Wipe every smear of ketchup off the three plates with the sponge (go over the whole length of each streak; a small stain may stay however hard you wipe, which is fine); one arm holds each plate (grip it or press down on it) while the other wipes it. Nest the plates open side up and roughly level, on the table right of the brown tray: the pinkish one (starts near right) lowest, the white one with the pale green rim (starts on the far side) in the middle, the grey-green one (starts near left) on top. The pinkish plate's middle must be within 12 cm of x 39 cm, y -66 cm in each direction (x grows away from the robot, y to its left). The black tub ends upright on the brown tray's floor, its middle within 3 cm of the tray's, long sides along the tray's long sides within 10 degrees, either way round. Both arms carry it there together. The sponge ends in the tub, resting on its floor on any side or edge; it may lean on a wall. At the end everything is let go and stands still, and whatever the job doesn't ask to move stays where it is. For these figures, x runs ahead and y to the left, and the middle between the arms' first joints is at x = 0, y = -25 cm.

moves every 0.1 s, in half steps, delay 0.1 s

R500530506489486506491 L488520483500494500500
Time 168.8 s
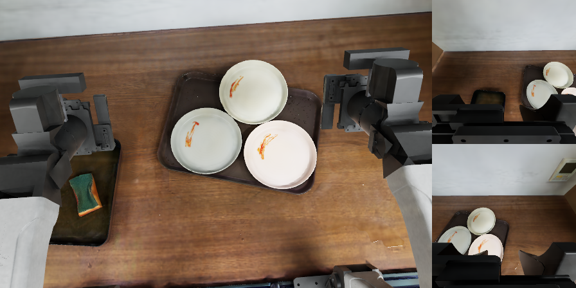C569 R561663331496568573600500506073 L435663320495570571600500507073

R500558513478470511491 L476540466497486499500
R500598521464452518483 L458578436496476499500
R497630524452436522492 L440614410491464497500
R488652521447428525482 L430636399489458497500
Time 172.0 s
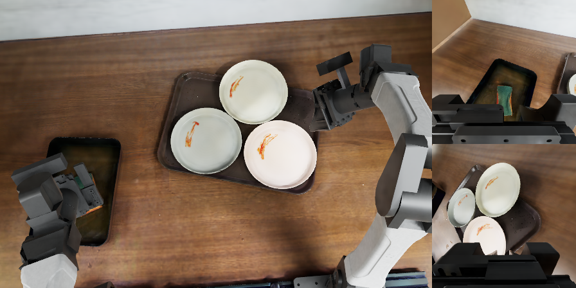C569 R558707340446582519576537554028 L417700297472570565592499540073

R496502495 L502524487493496498500
R499500496 L502524487493496498500
R499500496 L502524487493496498500
R499500496 L500524487492496496500
R492520496 L497532499492498496500
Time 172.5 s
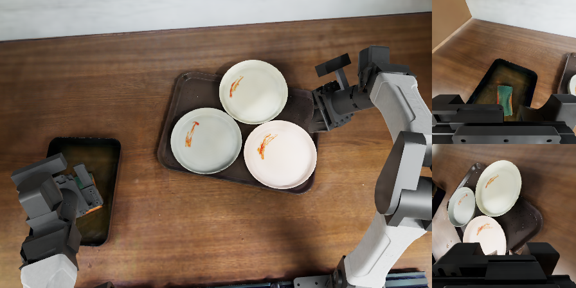C569 R558707340446582518575538554028 L417700296472570565591499541073

R488538495 L494538514493502498500
R481554500 L493550517495506497500
R478558505 L494554514497510499500
R487540511 L499540509500510500500
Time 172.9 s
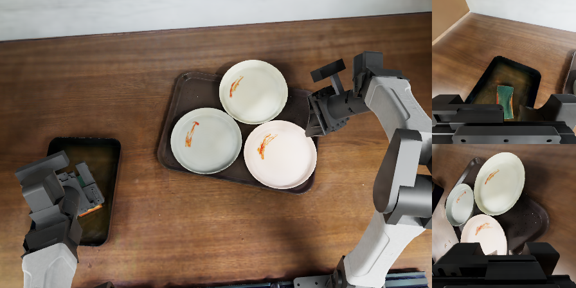C569 R556713338445582516574539555028 L416705298472573562591499541073

R492522513 L501536510501512502500
R498510513504504499500 L500530513503514501500
R497508509 L501534510503514501500
R495510506 L502534506500512500500
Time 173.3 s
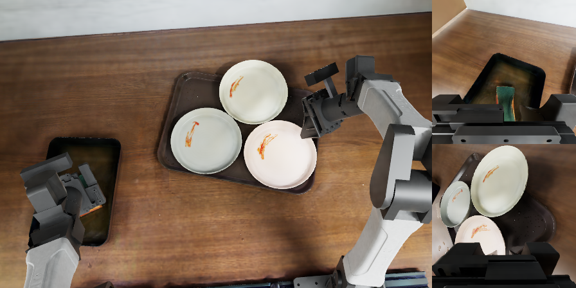C569 R555716340445582517574538556028 L415710299474573563592500539073

R496510501 L504528505500512500500
R497510499496506499500 L502522506500512500500
R499510498496506499500 L503522503500510500500
R499508498496506499500 L504524501498508501500
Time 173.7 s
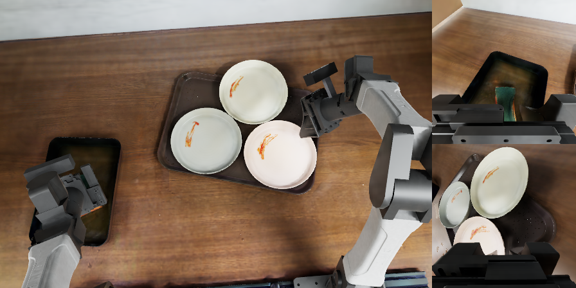C569 R554717340445582517573537557028 L415713300475572564593499537073

R499508498496506499500 L506528500498508501500
R499506498496506499500 L506524498497506499500
R499506498496504499500 L506518498497506499500
R499506498 L506512498498506501500
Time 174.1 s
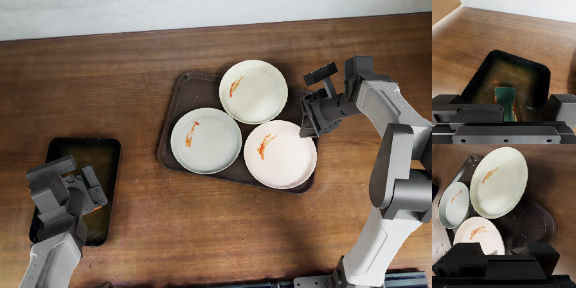C569 R554717340445582518574537557028 L414716301475572565593499537073

R499506498 L505510496498506501500
R499504498 L506512494496508499500
R499504498 L508514491496506499500
R499504498 L508514491496506499500
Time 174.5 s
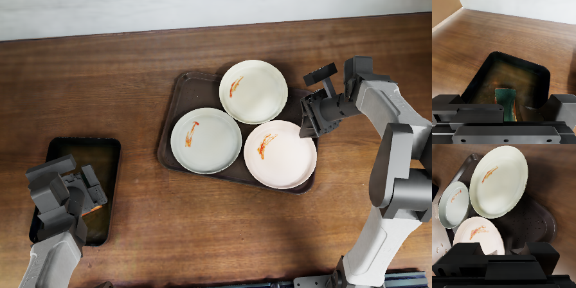C569 R554718340445582517574538556028 L414715301475571566593499536073

L508514491495506497500
L508514491495506497500
L508514491495506497500
L508514491495506497500
L508514491496506499500
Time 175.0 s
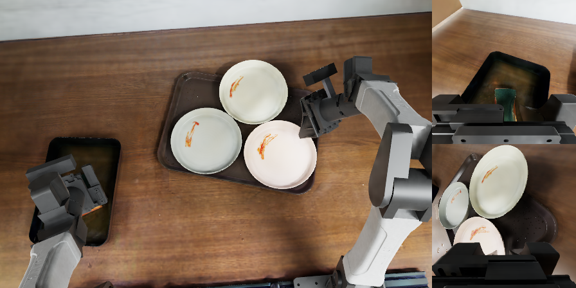C569 R554718340445582517574538555028 L414715301475571566593499536073

L508514491495506497500
L508514491496506499500
L506512494496506499500
L506512494496504499500
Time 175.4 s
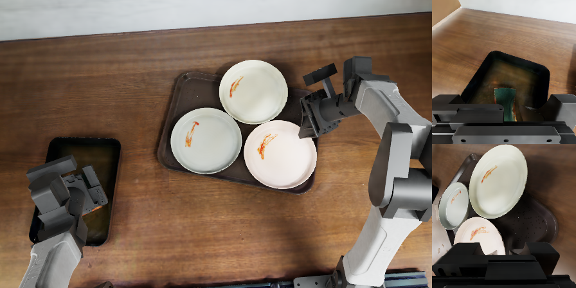C569 R554718340445582517574538555028 L415716301476572565593499536073

L506510494496504499500
L505510494
L505510494
L505510494496504499500
L505510494
L505510494
L505508494
L505508494
L505508494
L505508494
L505508494
L505508494
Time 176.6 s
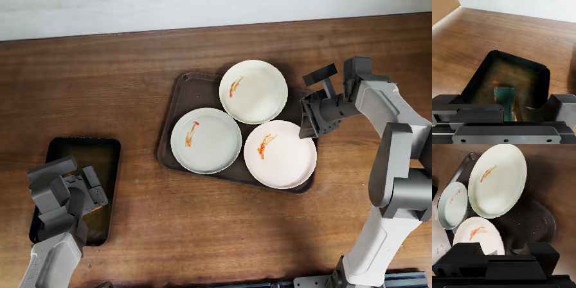C569 R554718340446582517575538555028 L415716301476572565594500535073

L505508494
L505506494
L505506494
L503504495
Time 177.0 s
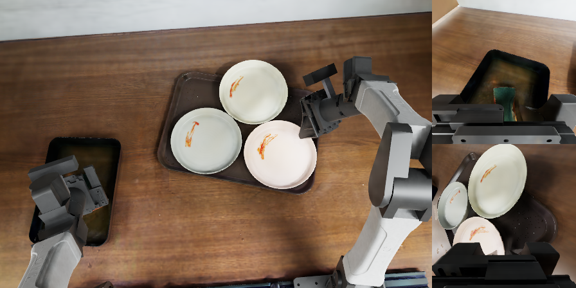C569 R554718340446582517575538555028 L415717301476572565594500534073

L503504495
L503504497
L503504497
L503504497
L503504497
L501504497
L501502496
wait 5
L501502497500500500460
L502500499500500500460
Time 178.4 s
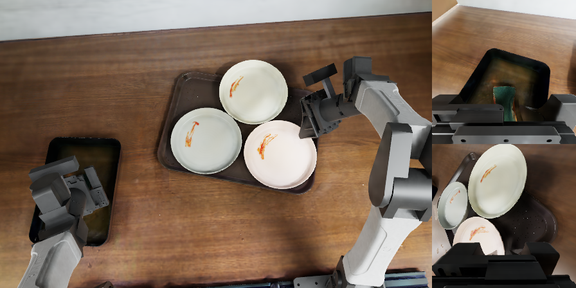C569 R554718340446582517575538555028 L415717301477573565594500534067

L500500500500500500460
L501498502502500499460
L499498503502500499460
L501498502502500499460
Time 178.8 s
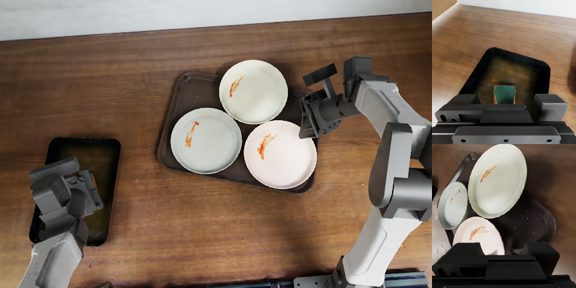C569 R554718340446582517575538555028 L415717300477573564594500534041

L499472503
L499448503
L513404506
L523364518
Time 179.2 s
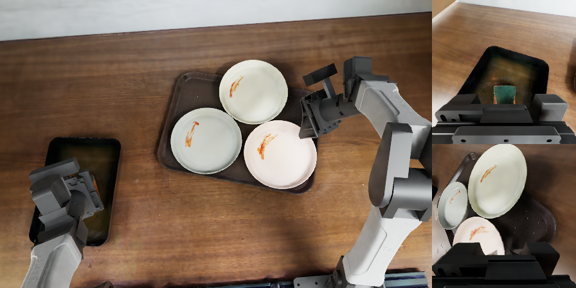C569 R554718340446582517575538555028 L416716299478574563594500534040

L565370532504510501490
L608402531499520498490
L638460519491522497490
L643490513488518495490
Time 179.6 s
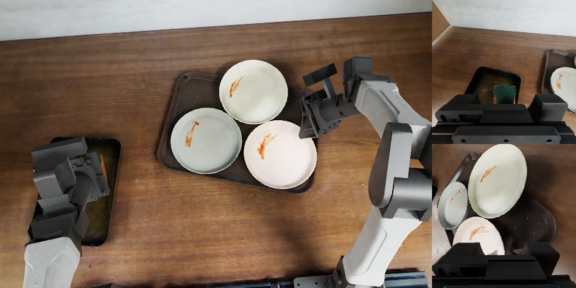C569 R554718340446582517575538555028 L429697306487571569598499519040

L636494524493512498490
L632486540499510498490
L634476552506510498490
L636470559510510497490
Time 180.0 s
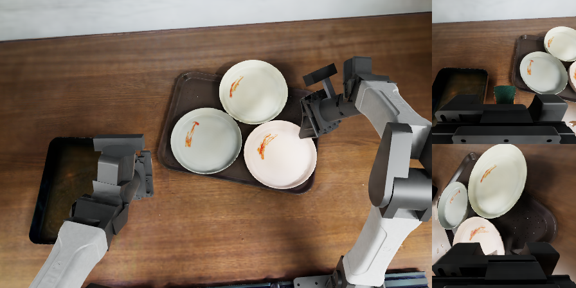C569 R554718340446582517575538555028 L454700306500577563600500500040

L642468564511510496490
L648468568513512494490
L655468570514514491490
L657468572513514489490
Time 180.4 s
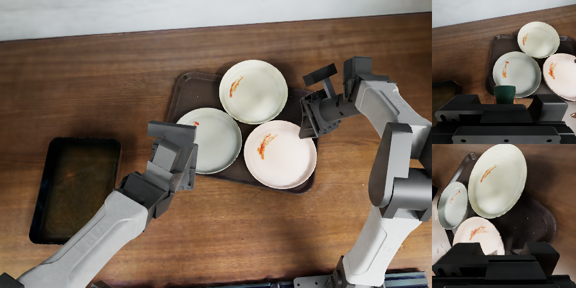C569 R554718340446582517575538555028 L477701311508579560599501485040

L661466570513516489490
L665468569513518488490
L667470564511518488490
L668476560510518491490
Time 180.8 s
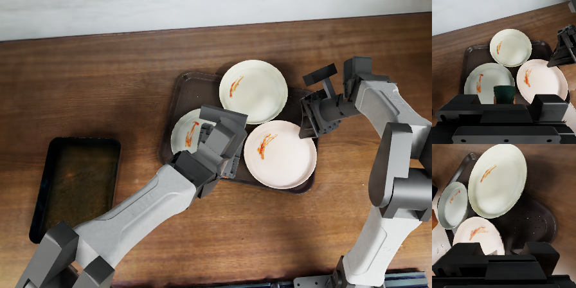C569 R554718340446582517575538555028 L502700319518579559596500471040

L657496551506520492490
L641516539504524492490
L589536522501516496490
L551546515501510497490
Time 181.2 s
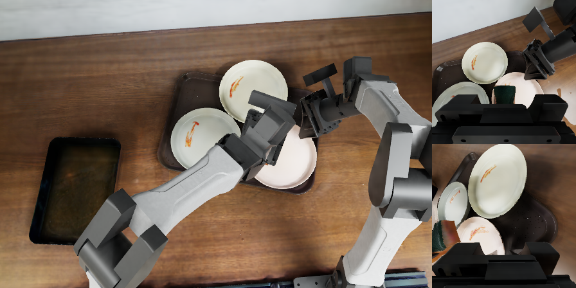C569 R554718340446582517575538555028 L525702326527577558592498460040

L530524514505504494490
L528500516508502491490
L526490517508502491490
L523492514506502494490
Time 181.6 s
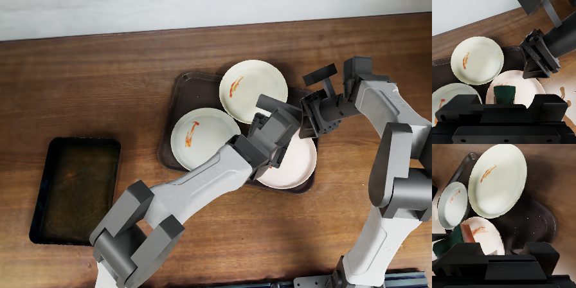C569 R554718340446582517575538555028 L527707327527578556591498458040

L521494512506502494490
L521492512506502494490
L521494512506502494490
L521494512506502494490
L520494510506502494490
L520494510506502494490
L520494510506502494490
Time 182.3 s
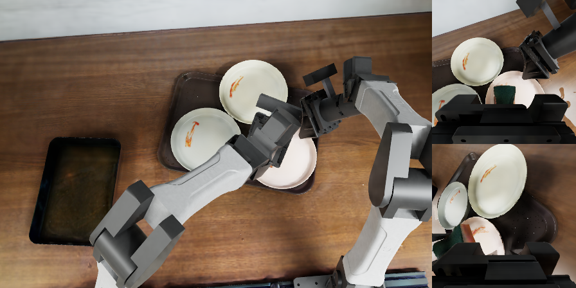C569 R554718340446582517575538555028 L528707327528578556591498458040

L518494511505502494490
L518496509505502496490
L518496509505502496490
L518496509505502496490
L518496509505502496490
L518494509505500496490
L518494509505500494490
L517494507505500494490
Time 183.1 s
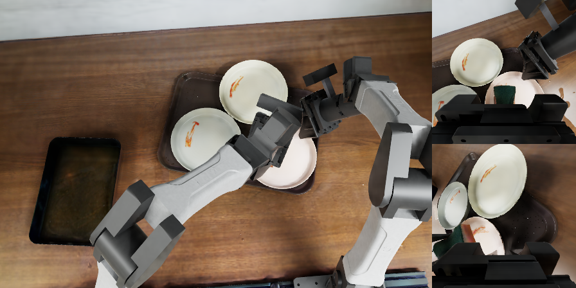C569 R554718340446582517575538555028 L528707327529578556590498457040

L515494508505500494490
L513494508
L513496506
L512496505
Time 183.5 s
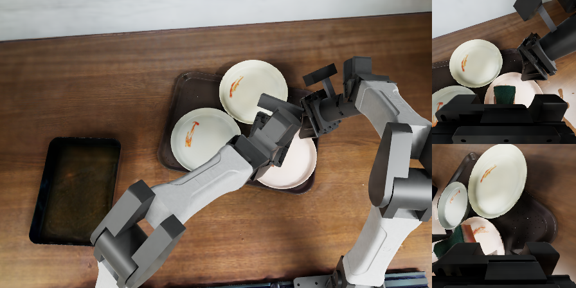C569 R554718340446582517575538555028 L529707327529577557590497457040

L510496505
L510496505
R500500500500500500472 L515520501
R500500500500500500472 L521544500
R500500500500500500486 L517564493
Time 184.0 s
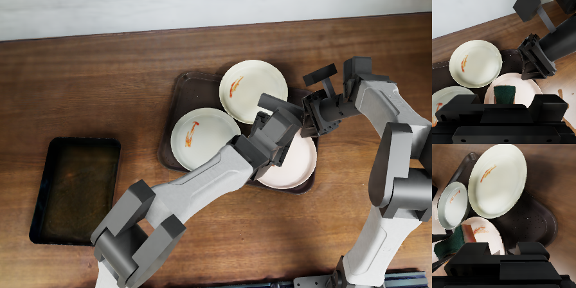C569 R554718340446582517575538555008 L529707328530576558590497457040

L506578486
L488566475
L480546471
L481524493
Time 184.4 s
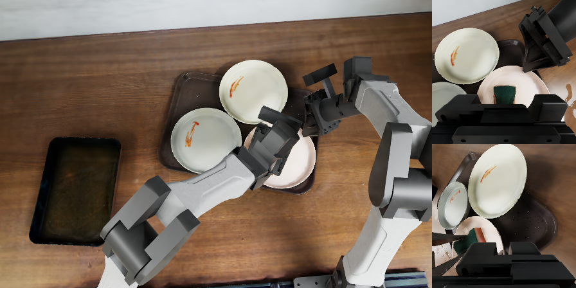C569 R554718340446582517575538555001 L530717325531576557590497456040

L480520510
L488522527493498504490
L497520543493498504490
L511522549493498504490
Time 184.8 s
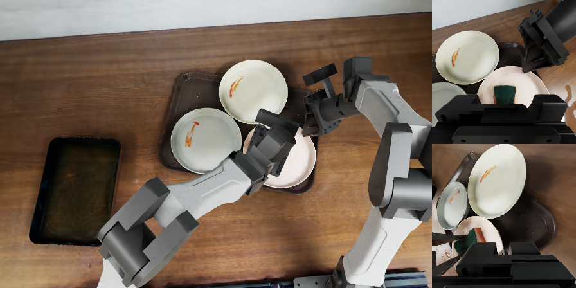C569 R554718340446582517575537555001 L530717327533573560590496456040

R499498496 L518526543493498504490
R499498496 L500528500492498507490
R499498496 L486528469490500507490
R497498497 L472528444490498507490
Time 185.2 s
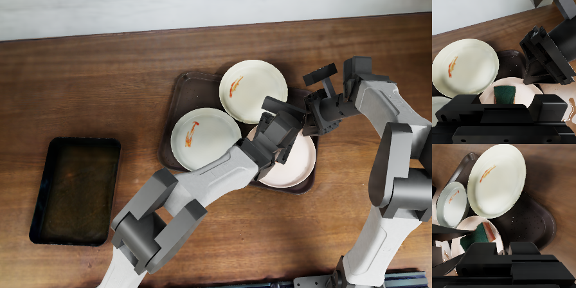C569 R554718340446583518575537555001 L534717333533572561590496456040

R497498497 L458528427490498507490
R499498496 L452526417488498510490
L452528417487498511490
L460530460485496511490
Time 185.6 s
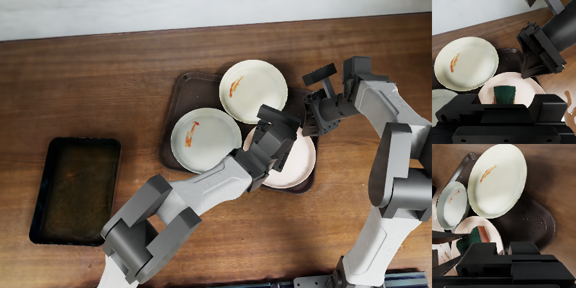C569 R554718340446583517575537555001 L531717328535570562589495455040

L466528500485494511490
L484526530486494509490
L503526547486494509490
L508506533488496508490
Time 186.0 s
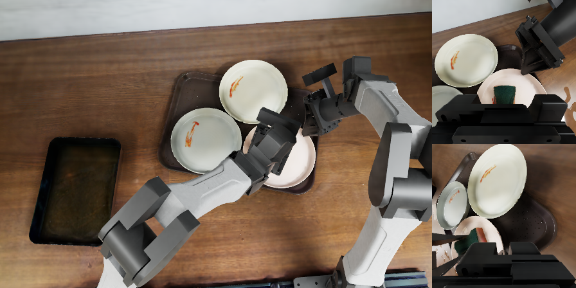C569 R554718340446583517575537555001 L531717328534572561589496455040

L508488504488496508490
L496448482490498507490
L495408485492498507490
L484380522499500503490
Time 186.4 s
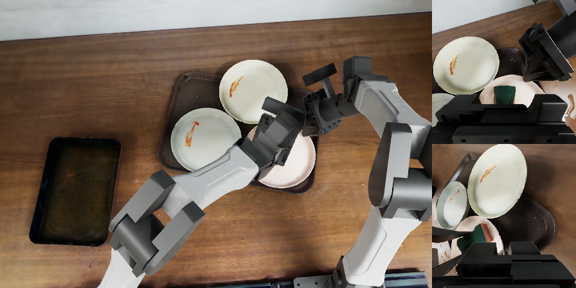C569 R554718340446583517575537555001 L532716331531575558590497456040

L474356557507502496490
R497474499 L456372598515504493490
R497448499 L432402629517504495490
R516410503503504501499 L420434645518506498490
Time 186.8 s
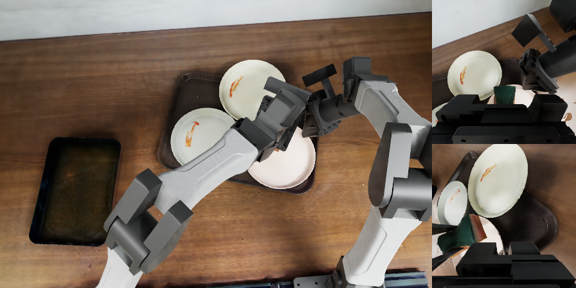C569 R554718339446583515575539554001 L531703340532574559589497454040

R533374512506508500499 L424462644515508501490
R586376513512530498499 L442504628511514503490
R635392503514552498499 L454536611509516503490
R670426488510566497499 L472556570505514503490
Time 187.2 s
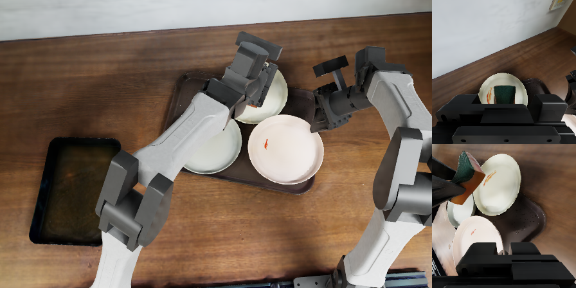C569 R560707339447583518578540548001 L518696364533568566589501454040

R679456481506572498499 L492552547504510501490
R667480476501570497499 L507520527508508498490
R657488477501566497499 L514494523509506495490
R647498493506556494499 L513478521511504494490
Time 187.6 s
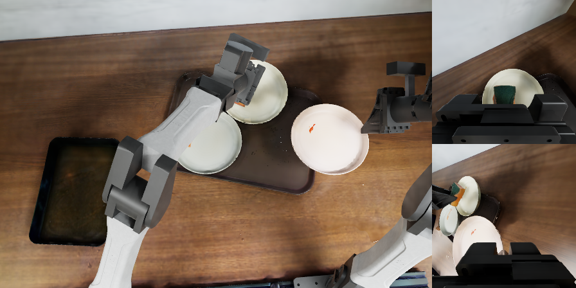C569 R589703334456582536590541516001 L513707369534570563587502451040

R643512507508546491499 L510480518509502495490
R616524522509530489499 L507482517507500496490
R594534533507516489499 L507482515507500496490
R563518534508508487499 L507484515507500496490
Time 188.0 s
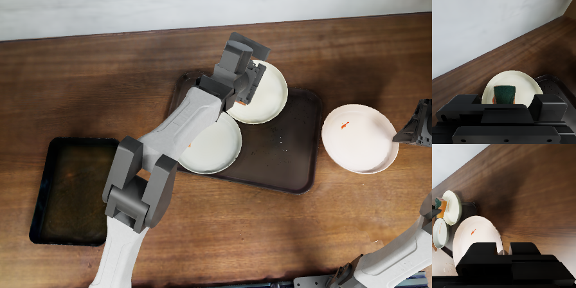C569 R607706330464582544590543494001 L514706370535569563587502450040

R544500534510504486499 L507484515507500496490
R535486531512502484499 L506484513505500496490
R535484531512502484499 L506486513505500496490
R535484531512502486499 L506486511
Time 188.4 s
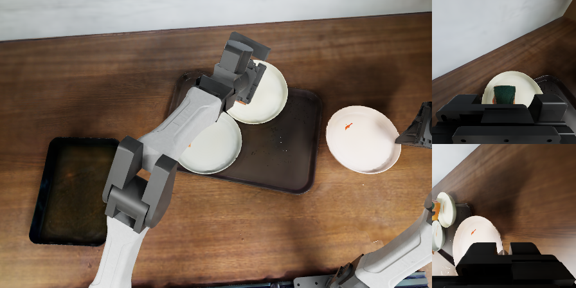C569 R609709331464583543590543492001 L514706370535569564587502450039

R534484529512502486499 L504486513
R533484530512502486499 L506486511
R531486530512500486499 L504486511
R531486530512500486499 L504486513
R531486530512502486499 L504486513
R533486530512502486499 L504486513
R533486530512502486499 L504486513505500496490
R530486528510500486499 L504486511
R530486528510500486499 L504486511
R530486528510502486499 L504486511
R529486526510502486499 L504486511
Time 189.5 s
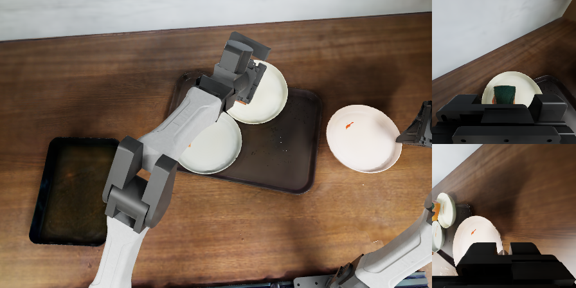C569 R610709332464582544590543493001 L514706370535568564586502450039

R529486526510502486499 L504486511
R529488526510502486499 L504486511
R529488526510502486499 L504486511
R529486526510502486499 L504486511
R529488526510502486499 L504488511
R529488526510502486499 L503490510
R529486526510502486499 L502496506
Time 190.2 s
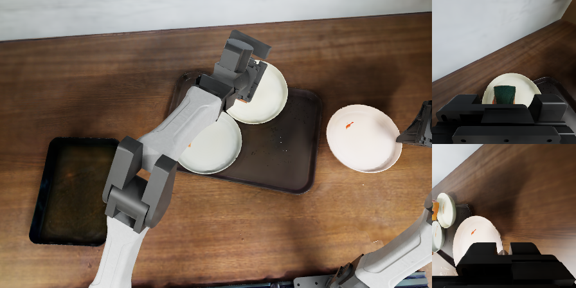C569 R610709332464582544590543493001 L515704371536567565586502450039

R529488526510502486499
R529486526510502486499
R529488526510502486499
R547502535512502484499
R566516544515502481499
R569532545515500481499 L499504498
R568542541515502481499
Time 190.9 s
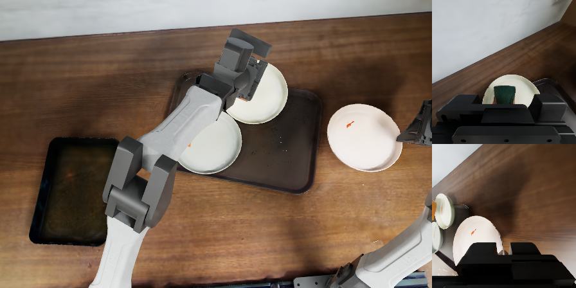C569 R612711333465582544590542493001 L515704372536567565586502450039

R555534533515500481499
R548524531515500481499
R540512525514500483524
R533510519510500484524
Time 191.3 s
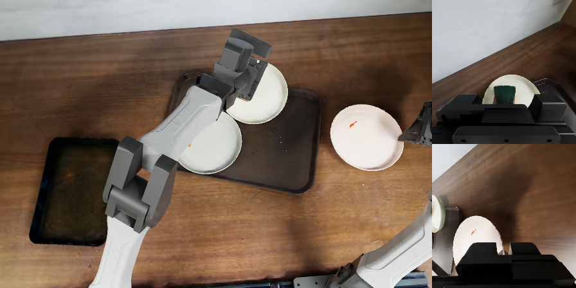C569 R616716336467582547591540494003 L515704372536566565586502450039

R527510512506500487520
R525510511505500490500
R524510509505500490500
R524510509505500490500
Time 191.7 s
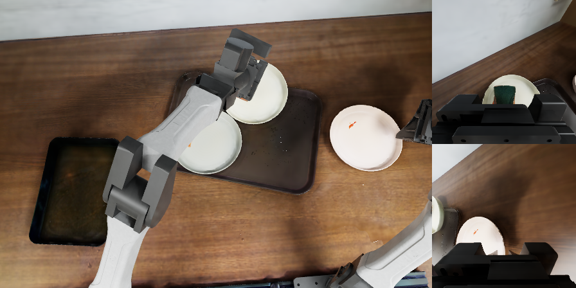C569 R616716337468582548592539494025 L515704372536566565586502450039

R524510509505500490500
R524510509505500490500
R525492507505500490513
R524474503503500491513
R522444497501500491510
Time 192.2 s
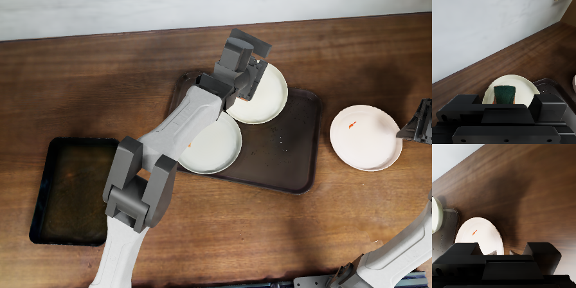C569 R617716337469581549592538495035 L515704372536566565586502450039

R520414496502500493500
R498382507504502492500
R473362513504504492500
R419382528506506494500
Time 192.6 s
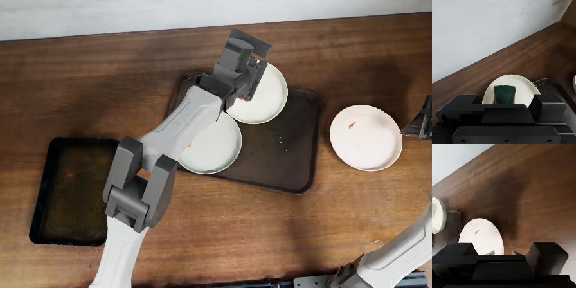C569 R619710337470581549592538495040 L515704372536567565586502450039

R375406544506508494500
R344440556507510496496
R342466559507514496500
R361474565511522494494
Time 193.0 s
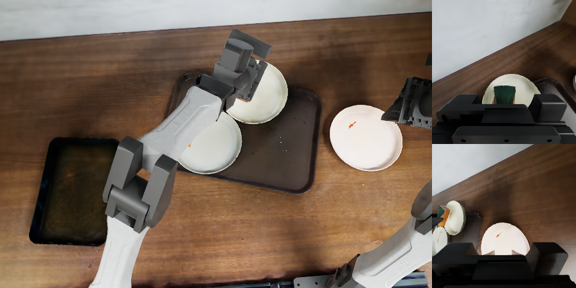C569 R598700342469581550593538497037 L515704371536567565586502450039

R376468573514526491500
R379458581518528490500
R374452584522528491500
R371456581523528493500
